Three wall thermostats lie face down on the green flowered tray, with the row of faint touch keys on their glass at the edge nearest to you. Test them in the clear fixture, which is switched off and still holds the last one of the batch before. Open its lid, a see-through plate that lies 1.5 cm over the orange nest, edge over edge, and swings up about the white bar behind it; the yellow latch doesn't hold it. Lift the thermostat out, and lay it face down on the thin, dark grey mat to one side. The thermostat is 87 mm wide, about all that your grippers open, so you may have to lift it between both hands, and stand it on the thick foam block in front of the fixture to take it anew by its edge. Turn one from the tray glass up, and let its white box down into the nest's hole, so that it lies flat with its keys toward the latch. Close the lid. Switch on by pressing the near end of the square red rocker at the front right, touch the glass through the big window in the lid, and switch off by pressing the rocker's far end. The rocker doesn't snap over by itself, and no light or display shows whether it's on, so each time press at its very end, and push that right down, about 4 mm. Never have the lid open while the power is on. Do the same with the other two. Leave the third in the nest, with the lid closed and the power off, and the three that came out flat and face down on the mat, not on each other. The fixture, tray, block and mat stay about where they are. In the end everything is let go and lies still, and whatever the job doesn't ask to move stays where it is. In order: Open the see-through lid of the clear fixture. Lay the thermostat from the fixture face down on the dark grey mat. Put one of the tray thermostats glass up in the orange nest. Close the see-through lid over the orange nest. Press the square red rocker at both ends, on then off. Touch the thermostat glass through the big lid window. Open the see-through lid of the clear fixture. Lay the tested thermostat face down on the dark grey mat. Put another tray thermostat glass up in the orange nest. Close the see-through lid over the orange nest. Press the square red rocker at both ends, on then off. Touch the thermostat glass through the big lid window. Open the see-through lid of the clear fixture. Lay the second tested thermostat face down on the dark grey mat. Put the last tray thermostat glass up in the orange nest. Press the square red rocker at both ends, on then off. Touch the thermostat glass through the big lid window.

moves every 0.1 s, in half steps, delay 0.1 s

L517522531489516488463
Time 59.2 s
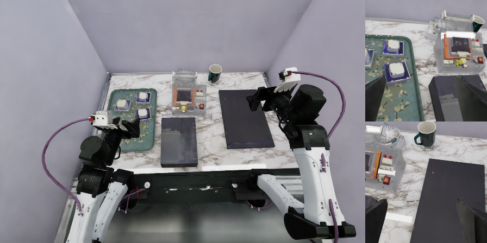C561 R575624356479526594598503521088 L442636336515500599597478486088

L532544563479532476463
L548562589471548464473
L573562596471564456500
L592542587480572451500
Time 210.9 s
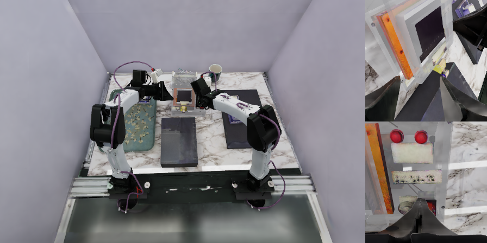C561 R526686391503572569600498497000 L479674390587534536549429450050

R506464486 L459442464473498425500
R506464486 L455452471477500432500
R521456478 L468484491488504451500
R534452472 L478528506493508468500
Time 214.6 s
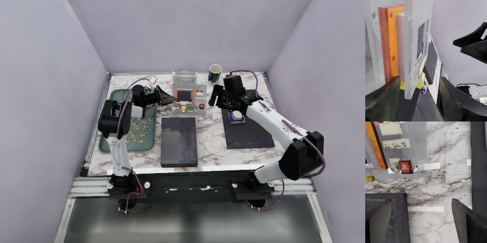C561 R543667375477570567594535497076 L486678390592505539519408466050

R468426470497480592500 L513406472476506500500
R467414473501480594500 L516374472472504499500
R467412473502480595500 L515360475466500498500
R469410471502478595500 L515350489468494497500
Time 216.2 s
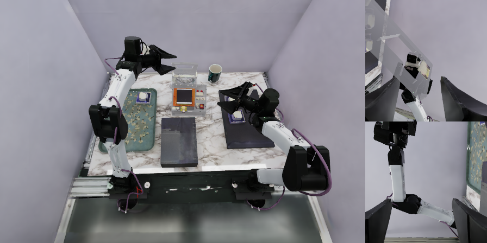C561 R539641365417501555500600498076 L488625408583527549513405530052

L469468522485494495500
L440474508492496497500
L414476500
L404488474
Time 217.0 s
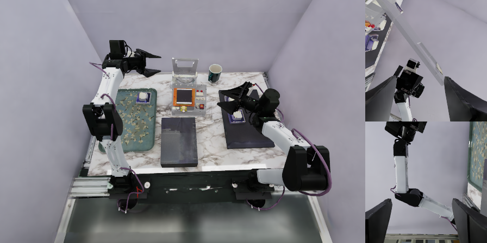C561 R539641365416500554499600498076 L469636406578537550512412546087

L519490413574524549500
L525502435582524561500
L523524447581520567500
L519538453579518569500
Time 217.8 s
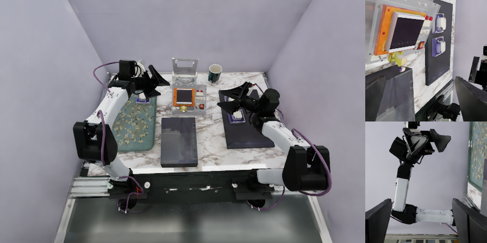C561 R539641365416501554499600498076 L475653385565549558565424492088

L531522504567492574500
L543524523560478575500
L546524536553466576500
L541518549547462568500
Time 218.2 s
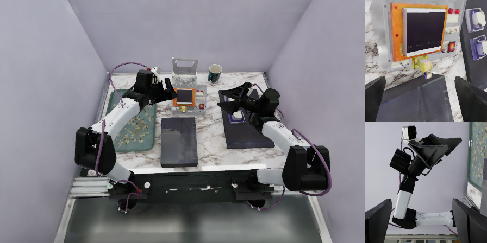C561 R539641365416501554499600498076 L485663383546554570587455478088

L535522560542460559500
L525526569530466540500
L524510575524474524500
L533484578524484508500
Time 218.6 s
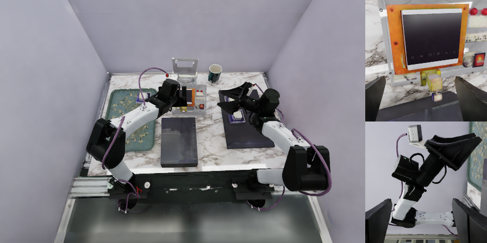C561 R539641365416501554500600498076 L492675388522557579597482486088

L544472576524490500500
L538466554520496495500
L528464534516498497500
L517460519513498496500
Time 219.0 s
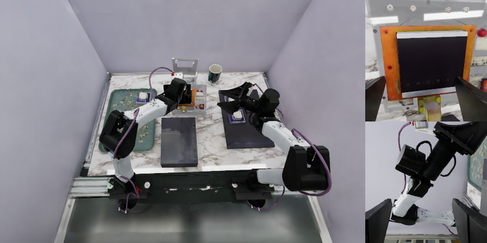C561 R539641365416501554500600498076 L495678395518555582598484489088

L515452519514498495500
L516456518514500495500
L516458515512500495500
L515462514512500495500
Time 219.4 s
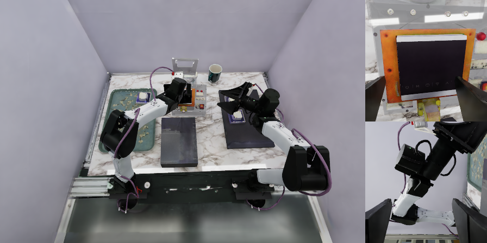C561 R539641365416501554500600498076 L496675396517552584598484490088

L511474509509500498500
L503490503
hold
hold
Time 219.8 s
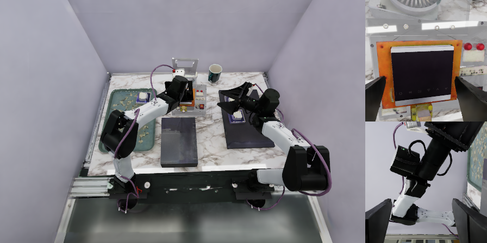C561 R539641365416501554500600498076 L497672398518548586598483489088

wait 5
L499510499497500500500
L499518499496500501500
L500526500494500503500
L500532500493500504500
L500534500493500504500
L501534501494502503500
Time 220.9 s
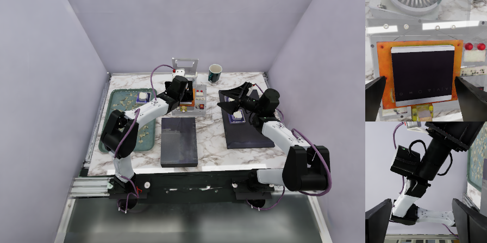C561 R539641365416501554500600498076 L497673398518549585598484489088

L504528504
L508522509499502499500
L511520512500502497500
L509518510
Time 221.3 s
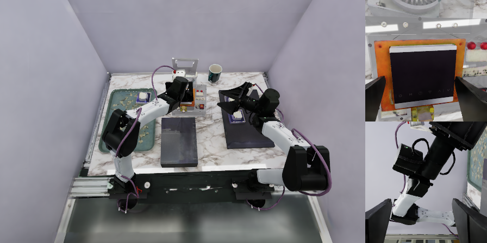C561 R539641365416501554500600498076 L498675398518549585598484489088

L507514507
L504512504
L503512503
L504512502
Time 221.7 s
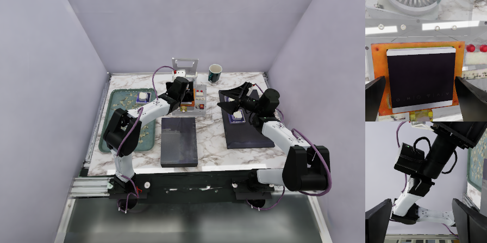C561 R539641365416501554500600498076 L498675399518548586598483489088

L501510501
L500506500
hold
hold
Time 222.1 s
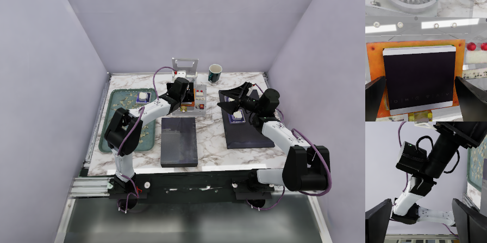C561 R539641365416501554500600498076 L499677399519549585598483488088

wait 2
L509498498500504497500
L517496495500508494500
L520496495499510493500
L516494497500510494500
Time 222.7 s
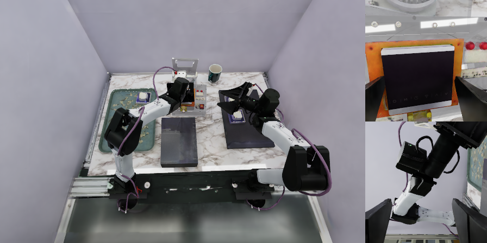C561 R539641365416501554500600498076 L499677399520549585598482487088

L520494495500512492500
L527492494499514490500
L533492492501516489500
L537490491499518487500
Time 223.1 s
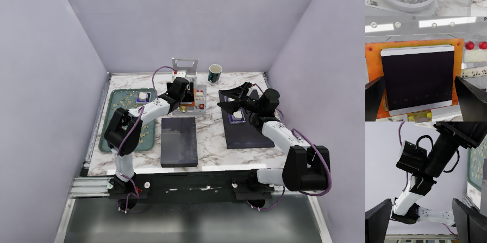C561 R539641365416501554500600498076 L499677399522550584597482486088

L534490490501518489500
L534490490501516489500
L534490490501516489500
L534490490501514489500
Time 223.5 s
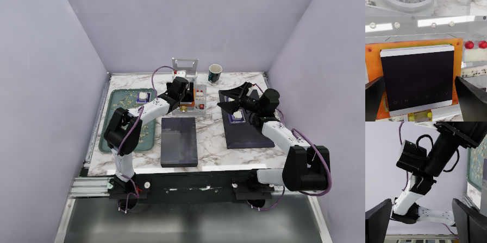C561 R539641365416501554500600498076 L499677399523550584597481485088

L534490490501514489500
L534490490501514489500
L534490490501514489500
L534490490501514489500
L530504489502506493500
L526518484501498499500
L523528484504492504500
L521538484504488510500
L521540484502486514500
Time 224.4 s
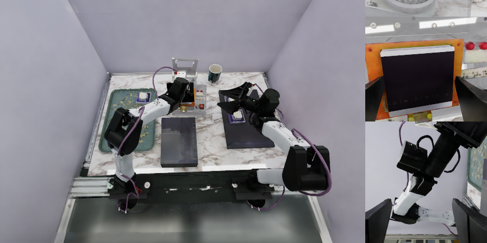C561 R539641365416501554500600498076 L500677400519548586598484488088

L521544484498488518500
L519546485495490521500
L521548484493492525500
L518548484490494525500
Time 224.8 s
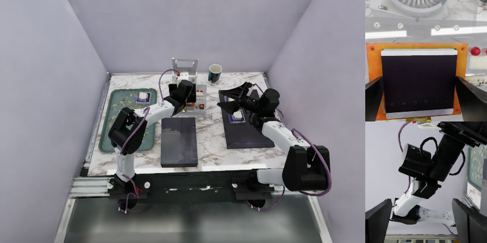C561 R539641365416501554500600498076 L500678400508545589600492495088

L516550485489494523500
L509546483488496519500
L505544485488498516500
L501536486488500514500
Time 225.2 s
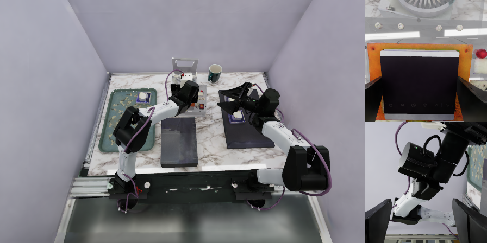C561 R539641365416501554500600498076 L500679401501545589600500499088

L496530487488500514500
L496520490489500515500
L495512491489498515500
L495512491489498515480
